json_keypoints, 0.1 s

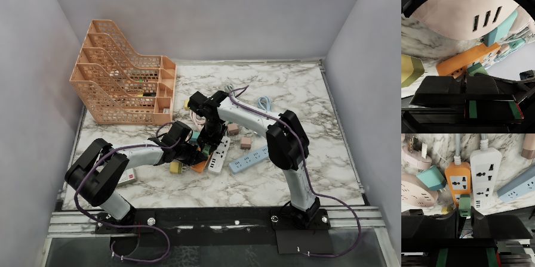R 256 12 69, 1 2 -100, -47 -88 -2, 27. L 230 30 41, 28 -52 -81, 76 -40 52, 0. Camera -180 46 948, 50 -1 -87, -2 -100 0
{"right": {"points": [254.8, 9.4, 188.5, 266.8, 32.5, 69.1, 245.1, -8.6, 68.0]}, "left": {"points": [196.6, 91.9, 138.5, 237.7, 25.9, 46.5, 222.5, 33.9, 36.2]}}

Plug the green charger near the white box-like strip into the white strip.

{"right": {"points": [254.7, 9.6, 188.5, 260.7, 20.8, 68.7, 251.4, 3.1, 68.3]}, "left": {"points": [193.2, 96.1, 116.3, 231.5, 37.5, 18.3, 215.9, 46.1, 9.2]}}
